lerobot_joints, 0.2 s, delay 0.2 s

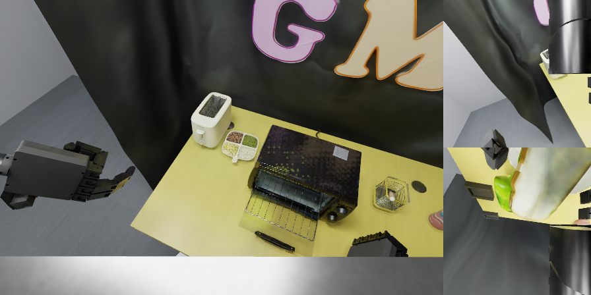R joints 71 -98 45 71 84 88 42, 81 -497 88, -62 -67 -41, -50 74 -45, 139, tips -102 -7 162, -195 -156 134, -174 -182 135, -52 -80 41, -34 -101 42. L joints -102 -63 -128 111 -90 -132 -45, 354 402 364, 90 29 -33, 29 -96 -4, 163, tips -105 6 160, -199 182 118, -177 207 118, -47 84 40, -29 104 40. Torso joints 30. Base. Camera 36 0 850, 59 0 -81, 0 -100 0
{"right_j1.pos": 70.6, "right_j2.pos": -98.2, "right_j3.pos": 45.3, "right_j4.pos": 71.0, "right_j5.pos": 84.2, "right_j6.pos": 87.9, "right_j7.pos": 42.3, "right_grip.pos": 86, "right_thumb_x.pos": -102.2, "right_thumb_y.pos": -7.3, "right_thumb_z.pos": 161.9, "right_index_x.pos": -194.5, "right_index_y.pos": -156.4, "right_index_z.pos": 134.3, "right_middle_x.pos": -173.8, "right_middle_y.pos": -181.7, "right_middle_z.pos": 135.4, "right_ring_x.pos": -51.5, "right_ring_y.pos": -80.0, "right_ring_z.pos": 40.8, "right_little_x.pos": -34.3, "right_little_y.pos": -101.0, "right_little_z.pos": 42.1, "left_j1.pos": -101.6, "left_j2.pos": -62.8, "left_j3.pos": -128.0, "left_j4.pos": 111.4, "left_j5.pos": -89.6, "left_j6.pos": -132.0, "left_j7.pos": -44.5, "left_grip.pos": 97, "left_thumb_x.pos": -105.0, "left_thumb_y.pos": 6.0, "left_thumb_z.pos": 160.1, "left_index_x.pos": -199.0, "left_index_y.pos": 182.0, "left_index_z.pos": 118.1, "left_middle_x.pos": -177.3, "left_middle_y.pos": 207.1, "left_middle_z.pos": 118.4, "left_ring_x.pos": -47.0, "left_ring_y.pos": 83.9, "left_ring_z.pos": 40.0, "left_little_x.pos": -28.7, "left_little_y.pos": 103.7, "left_little_z.pos": 40.2, "t1.pos": 29.6, "forward.pos": 0.0, "left.pos": 0.0, "turn_left.pos": 0.0}

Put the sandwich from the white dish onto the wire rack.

{"right_j1.pos": 70.7, "right_j2.pos": -98.2, "right_j3.pos": 45.5, "right_j4.pos": 70.7, "right_j5.pos": 84.4, "right_j6.pos": 88.0, "right_j7.pos": 42.4, "right_grip.pos": 50, "right_thumb_x.pos": -103.6, "right_thumb_y.pos": -26.1, "right_thumb_z.pos": 156.7, "right_index_x.pos": -158.2, "right_index_y.pos": -125.0, "right_index_z.pos": 148.0, "right_middle_x.pos": -130.5, "right_middle_y.pos": -141.6, "right_middle_z.pos": 151.6, "right_ring_x.pos": -51.7, "right_ring_y.pos": -80.1, "right_ring_z.pos": 40.7, "right_little_x.pos": -34.6, "right_little_y.pos": -101.2, "right_little_z.pos": 41.5, "left_j1.pos": -101.6, "left_j2.pos": -62.8, "left_j3.pos": -128.0, "left_j4.pos": 111.4, "left_j5.pos": -89.6, "left_j6.pos": -132.0, "left_j7.pos": -44.5, "left_grip.pos": 97, "left_thumb_x.pos": -105.0, "left_thumb_y.pos": 5.9, "left_thumb_z.pos": 160.2, "left_index_x.pos": -199.1, "left_index_y.pos": 182.1, "left_index_z.pos": 118.1, "left_middle_x.pos": -177.4, "left_middle_y.pos": 207.1, "left_middle_z.pos": 118.4, "left_ring_x.pos": -47.0, "left_ring_y.pos": 83.8, "left_ring_z.pos": 40.0, "left_little_x.pos": -28.9, "left_little_y.pos": 103.8, "left_little_z.pos": 39.9, "t1.pos": 29.6, "forward.pos": -0.1, "left.pos": 0.0, "turn_left.pos": 0.0}
